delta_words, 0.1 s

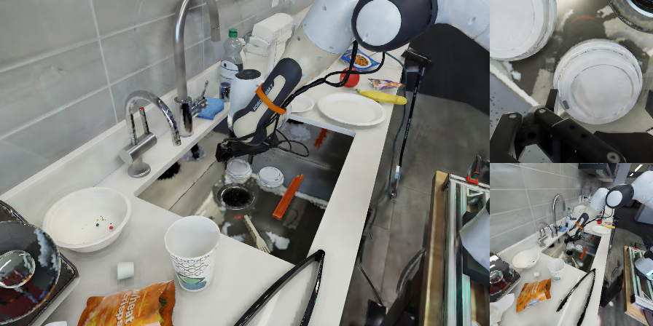R 13 677 859, -4 99 12, -93 1 -37, 89. Camera 695, 3 61 79, 100 -6 0

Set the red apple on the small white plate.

R up 3 near 1
